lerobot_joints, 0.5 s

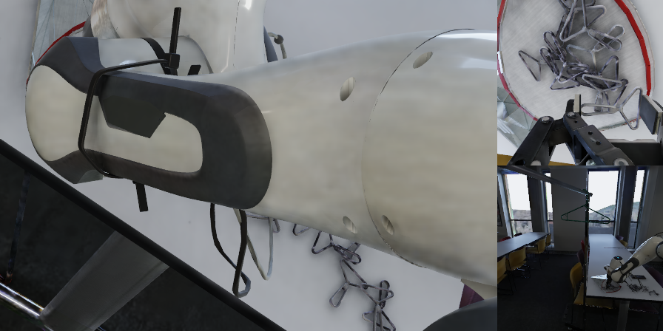R joints -10 44 5 -101 -14 163 -35, 730 -59 48, 31 -6 -95, -62 74 -25, 63. Camera 302 210 696, 38 -52 -76, -22 -85 47
{"j1.pos": -9.5, "j2.pos": 43.7, "j3.pos": 5.0, "j4.pos": -100.8, "j5.pos": -13.9, "j6.pos": 162.7, "j7.pos": -35.1, "grip.pos": 72}

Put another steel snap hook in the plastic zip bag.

{"j1.pos": -9.3, "j2.pos": 47.9, "j3.pos": 4.5, "j4.pos": -96.8, "j5.pos": -14.8, "j6.pos": 164.1, "j7.pos": -35.6, "grip.pos": 86}
